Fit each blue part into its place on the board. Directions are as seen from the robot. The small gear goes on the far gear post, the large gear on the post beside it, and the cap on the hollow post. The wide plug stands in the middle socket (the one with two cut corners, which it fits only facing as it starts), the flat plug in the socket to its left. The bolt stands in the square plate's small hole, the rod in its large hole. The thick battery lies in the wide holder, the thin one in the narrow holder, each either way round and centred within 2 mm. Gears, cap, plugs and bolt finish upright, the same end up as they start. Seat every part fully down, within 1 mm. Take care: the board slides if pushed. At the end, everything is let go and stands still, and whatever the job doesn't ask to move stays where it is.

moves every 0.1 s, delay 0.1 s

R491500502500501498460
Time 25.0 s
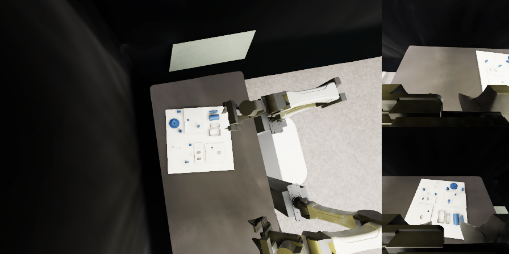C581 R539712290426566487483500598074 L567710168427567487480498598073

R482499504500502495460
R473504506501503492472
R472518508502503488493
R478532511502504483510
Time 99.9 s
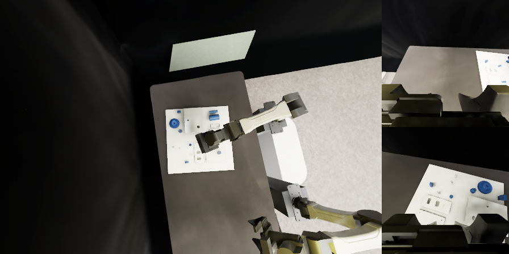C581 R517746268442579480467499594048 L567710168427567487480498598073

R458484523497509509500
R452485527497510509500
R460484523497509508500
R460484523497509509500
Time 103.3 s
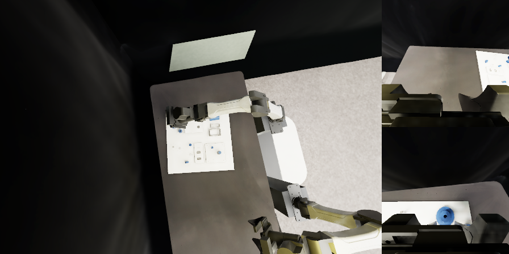C581 R478753297432573496494500600048 L567710168427567487480498598073

R499498498
hold
hold
hold
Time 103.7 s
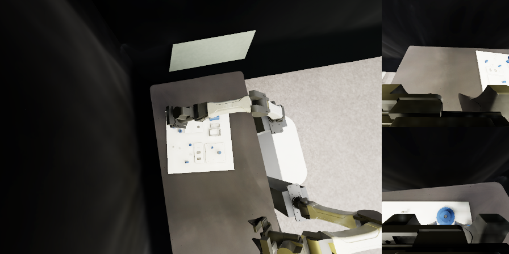C581 R478753296432573495493500600048 L567710168427567487480498598073

R490496499500500503500
R480493498499500506500
R476494498499500507500
R477496498499501508500
R485503499500501505500
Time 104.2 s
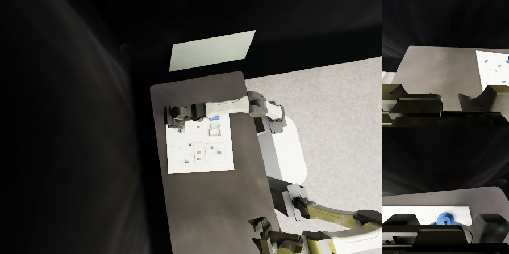C581 R473752296429570495493501600048 L567710168427567487480498598073

R491507499500501503500
R494508500500501501500
R496507500500501501500
R497506500500501501500
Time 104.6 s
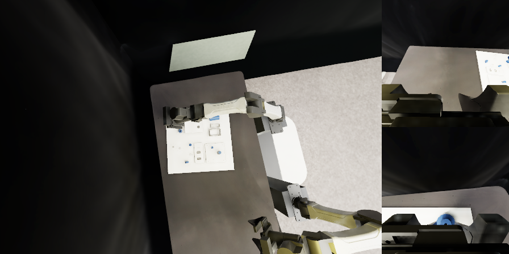C581 R472755296430571495493501600048 L567710168427567487480498598073

R497504500
R499506500500501500500
R500508500
R502511500500501498500
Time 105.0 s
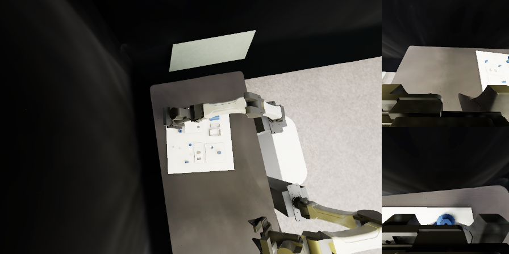C581 R472756296430571495493501600048 L567710168427567487480498598073

R502511500
R502510500
R502508500
R501506500
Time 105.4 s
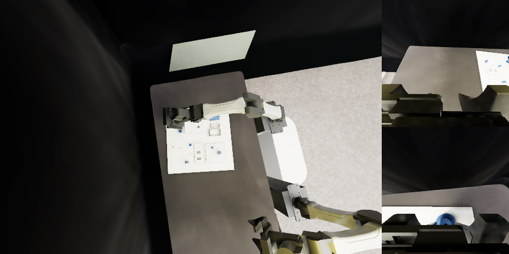C581 R472757296431572495493501600048 L567710168427567487480498598073

R501505500
R501505500
R501505500
R501504500
R501504500
R501503500
R501503500
R501502500
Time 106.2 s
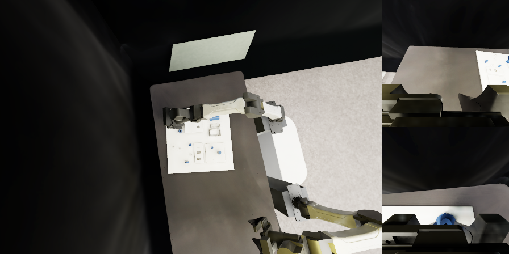C581 R473758296432573495493501600048 L567710168427567487480498598073

hold
hold
R499499499
R498498500
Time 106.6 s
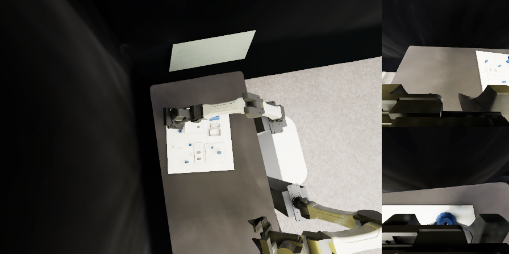C581 R473759296432573495493501600048 L567710168427567487480498598073

R499499500
hold
R500499500500500500460
R500499500500500500460
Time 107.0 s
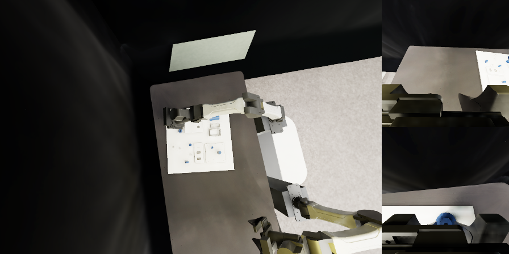C581 R473759296431573495493501600035 L567710168427567487480498598073

R501499500500500500466
R501500500500500500472
R501499500500500500472
R501499500500500500472
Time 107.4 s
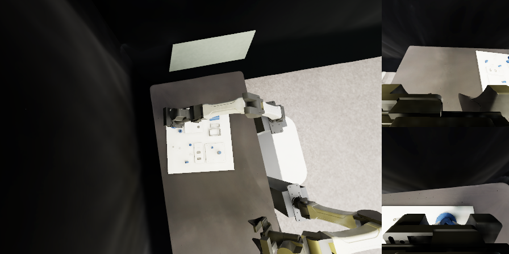C581 R473759296431573495493501600029 L567710168427567487480498598073

R500491500
R498484500500500502490
R497469500500500504490
R495455500499500506490
R498440492499498510490
R499425483498496513490
R499428485499496513490
R504434475498493515490
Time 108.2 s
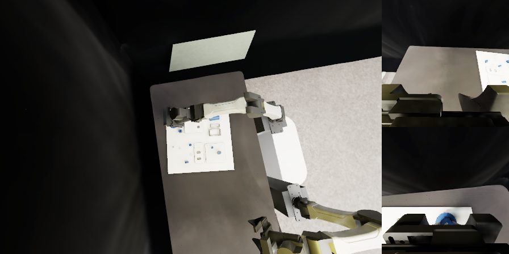C581 R472751295428569494493501600029 L567710168427567487480498598073

R510448463498490515490
R513462454498488515490
R510465448497487517490
R506463447496486519490
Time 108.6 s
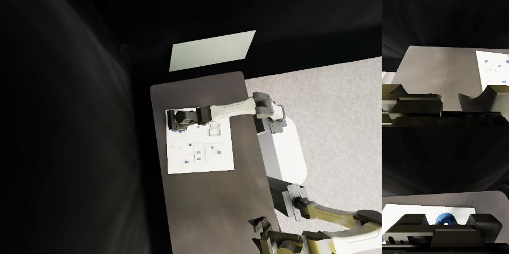C581 R478748285425565488486501599029 L567710168427567487480498598073

R503458449496487521490
R500455450496488522490
R500456450496489522490
R499457459496491519490
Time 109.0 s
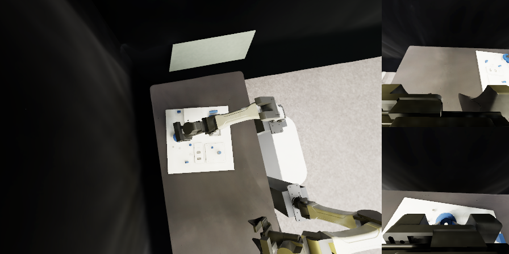C581 R481749270421557479475502597029 L567710168427567487480498598073

R499466465497493516490
R498472472497496513490
R497474478498497510490
R497481485499498507490
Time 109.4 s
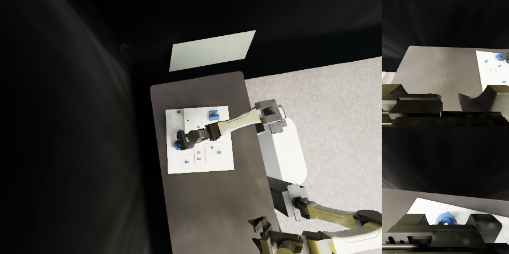C581 R483750261419551472469502595029 L567710168427567487480498598073

R496487492499499505490
R496491497500500503490
R497496499
R498500499501501501490
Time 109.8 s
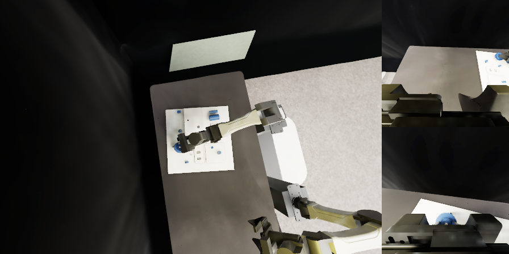C581 R483749259418550471468502595029 L567710168427567487480498598073

R499503499501501500490
R500506500
R501508500501501498490
R502510500502500497490
R501509500
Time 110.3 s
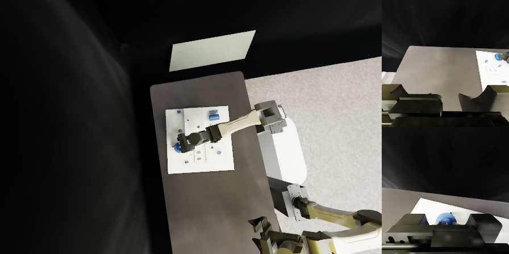C581 R483750259419551472468502595029 L567710168427567487480498598073

R501506500
R501504500
R501502500
hold
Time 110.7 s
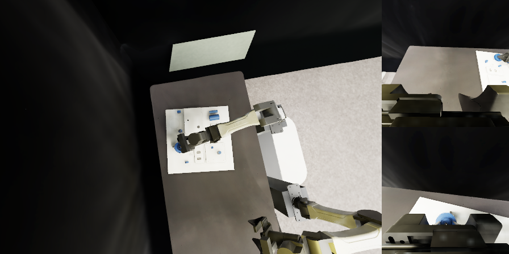C581 R483752259419552472468502595029 L567710168427567487480498598073

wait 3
R501504499
R501507498500501501490
R501507497
R501508497
R499507497500500501490
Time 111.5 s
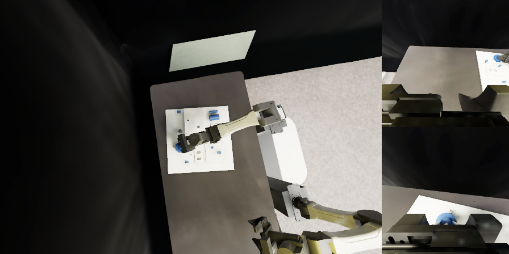C581 R484754259420553473468501595029 L567710168427567487480498598073

R498503497
R498503498
R499503498
R499503498
R499503498
R499503498
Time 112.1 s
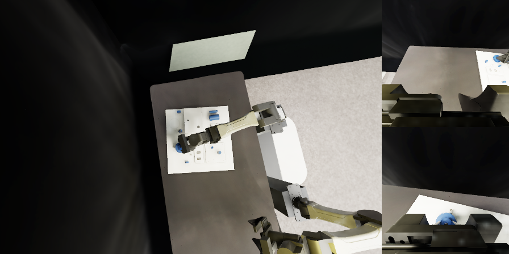C581 R484754259419552473468501595029 L567710168427567487480498598073

R499503498
R500503499
R501502500
hold
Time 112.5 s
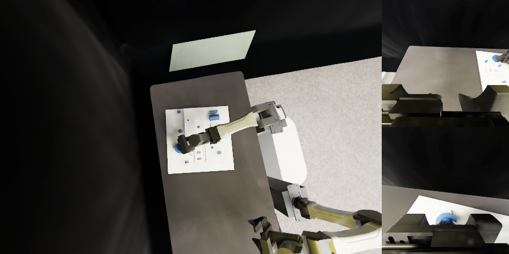C581 R483755259419552472468501595029 L567710168427567487480498598073

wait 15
R500503500
R499505500500500500490
R498507499
R496509499
R496510499
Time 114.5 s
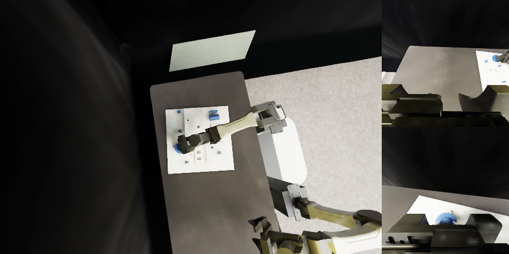C581 R483755259419551472468501595029 L567710168427567487480498598073

R495511498500500498490
R495514498502500494490
R496516499503500491490
R498515499504500487490
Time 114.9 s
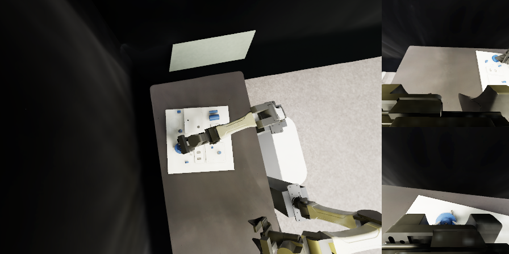C581 R483756258420554473468501595029 L567710168427567487480498598073

R500515500505500484490
R501515501505500483490
R502515501505500483490
R503513501504500488490
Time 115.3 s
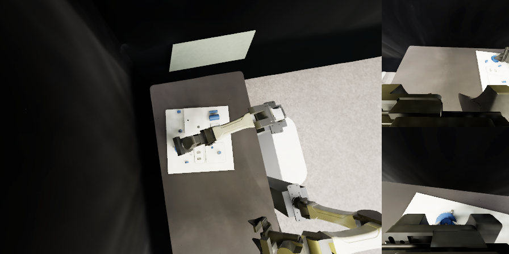C581 R482758258428565476469501595029 L567710168427567487480498598073

R503512501503500492490
R503510501502500494490
R503510501501500495490
R503510501501500495490
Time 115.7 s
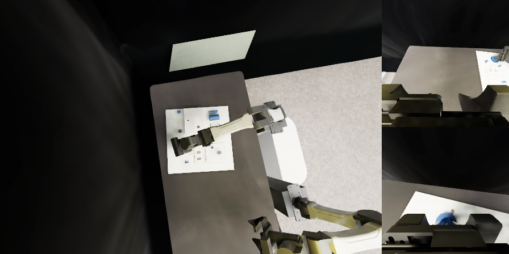C581 R482758258430567476469501595029 L567710168427567487480498598073

R503510501501500495490
R503510501501500496490
R503509501501500496490
R503509501
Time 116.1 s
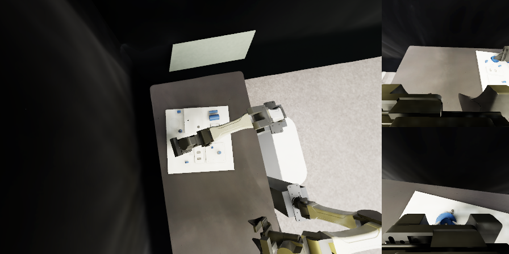C581 R482758258431568477469501595029 L567710168427567487480498598073

R503509501
R503508501
R503508501
R502503500500500499490
R500498500500500500490
R500497500500500500514
R500496500500500500514
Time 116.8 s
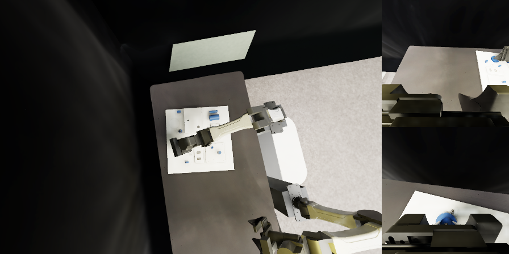C581 R482758258431569477469501595029 L567710168427567487480498598073

R500494500500500500513
R496488499
R495473499498500505500
R494458498497500507500
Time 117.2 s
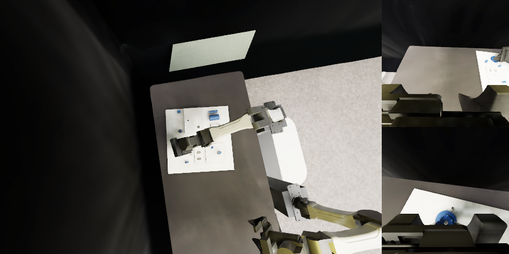C581 R484760259434571478469500595041 L567710168427567487480498598073

R494442498496500510500
R492426497495500513500
R490427497495500514500
R486428495495499516500
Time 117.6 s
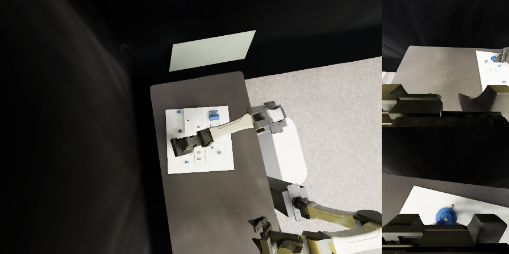C581 R486760260437575479469501595041 L567710168427567487480498598073

R480427494494499518500
R477427493493499520500
R475426492493499521500
R475426492493499521500
